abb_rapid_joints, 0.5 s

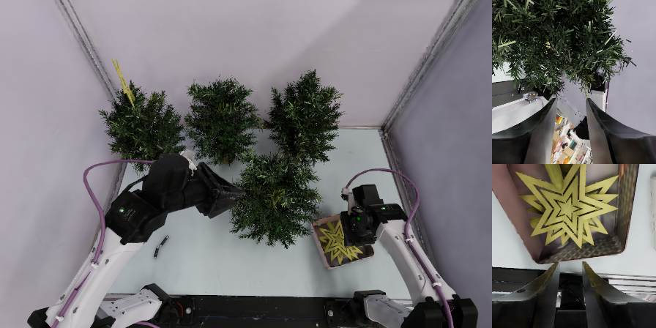R joints 5 70 52 -61 0 -1, 194 -289 109, 19 1 -98, 9 -100 0, 30. L joints -34 69 91 -56 17 -79, 214 69 387, 50 -68 -53, 32 -43 85, 37. Camera -82 33 980, 55 2 -84, 2 -100 -1
T_ROB_R: MoveAbsJ [5.1,70.4,52.4,-60.9,0.2,-0.7], vmax, fine, tool0;
T_ROB_R: g_MoveTo 29.8;
T_ROB_L: MoveAbsJ [-33.6,68.9,90.9,-56.3,16.5,-78.7], vmax, fine, tool0;
T_ROB_L: g_MoveTo 36.8;

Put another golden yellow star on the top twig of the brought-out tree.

T_ROB_R: MoveAbsJ [3.6,71.1,49.2,-51.8,-4.6,-8.4], vmax, fine, tool0;
T_ROB_R: g_MoveTo 29.5;
T_ROB_L: MoveAbsJ [-36.3,72.1,89.4,-51.1,14.8,-79.9], vmax, fine, tool0;
T_ROB_L: g_MoveTo 37.0;
